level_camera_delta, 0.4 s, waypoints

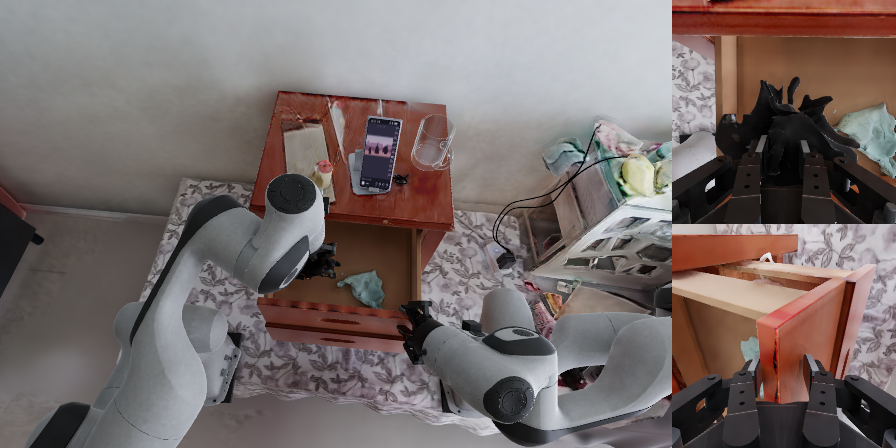R 170 826 210, -26 80 54, -8 54 -84, 36. L -52 762 333, 0 99 14, 100 1 -9, 26. Camera 1133, 2 88 48, 100 -2 0

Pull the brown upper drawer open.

R501500496499501498499 L540559499500501499475
